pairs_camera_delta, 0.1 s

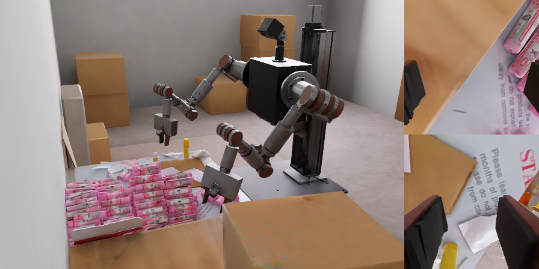R -209 42 2066, -10 94 33, -71 -30 63, 36. L 45 273 1454, -28 93 25, -82 -36 44, 72. Camera 869, 0 -94 -34

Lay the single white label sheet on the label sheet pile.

R: position x=+15 y=+11 z=-59 rotation rx=-0.1 ry=+3.7 rz=-1.5 grip=-1
